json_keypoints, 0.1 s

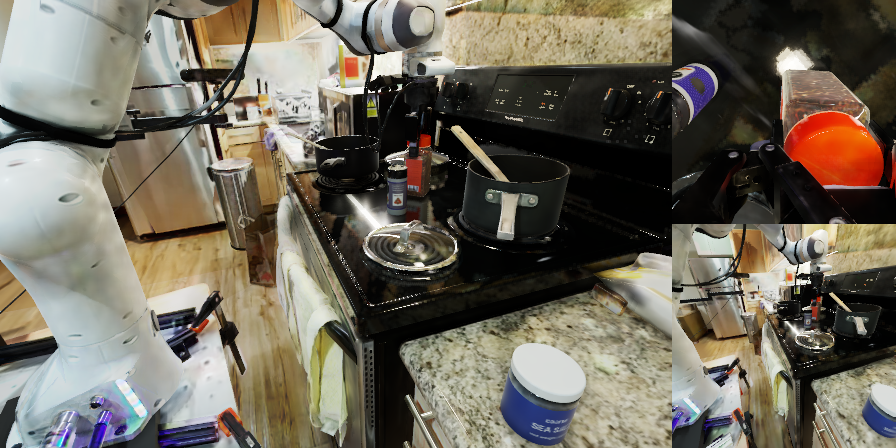R 685 158 103, -1 0 -100, 81 58 0, 59. Camera 149 -483 307, 38 82 -44, 89 -45 -6
{"arm": {"points": [686.2, 157.6, 223.3, 653.3, 135.3, 103.4, 717.5, 181.0, 103.2]}}

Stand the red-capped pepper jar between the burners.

{"arm": {"points": [684.4, 157.9, 218.0, 668.7, 146.8, 98.0, 699.8, 168.8, 98.0]}}
